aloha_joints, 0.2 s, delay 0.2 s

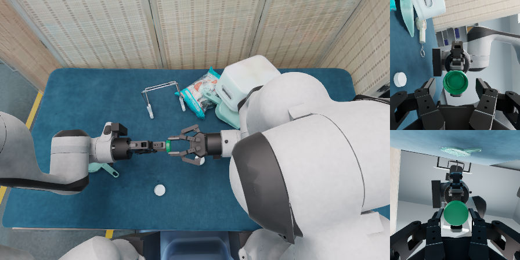R joints 34 20 -27 -153 101 84 -44, 346 33 166, 3 100 -2, -98 3 -17, 37. L joints 35 22 -21 -149 -73 95 42, 346 70 164, -2 -100 -1, -17 0 99, 61. Camera 118 -34 864, 37 -1 -93, -7 -100 -2
[0.606, 0.379, -0.372, -2.600, -1.274, 1.653, 0.739, 0.72, 0.591, 0.345, -0.472, -2.662, 1.766, 1.471, -0.764, 0.43]

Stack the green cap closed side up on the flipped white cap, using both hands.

[0.577, 0.143, -0.386, -2.720, -1.273, 1.834, 0.525, 0.72, 0.655, 0.103, -0.513, -2.731, 1.646, 1.861, -0.617, 0.00]
